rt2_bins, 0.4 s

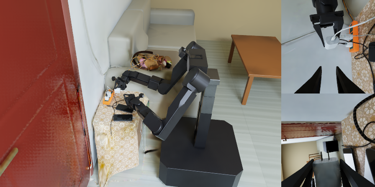R 577 -81 163, 41 85 -33, -11 -31 -94, 47. L 486 14 174, 72 -69 -3, -14 -10 -98, 26. Camera 162 1500 1239, 11 -82 -56, -99 -14 0

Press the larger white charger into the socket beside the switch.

0 126 149 134 159 130 130 178 126 121 127 131 103 126 187
